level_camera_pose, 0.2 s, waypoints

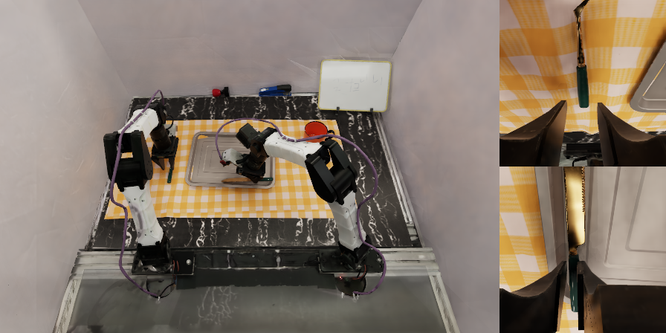R -2 918 490, -34 94 -4, 4 6 100, 12. L -331 906 544, 2 100 -5, 100 -3 -1, 29. Camera 952, -2 86 51, 100 2 0
R500730372466594496504506600012 L417726386502600495600497499029

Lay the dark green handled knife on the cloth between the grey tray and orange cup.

R497722375459591500503501600000 L417720388501600501600499498030
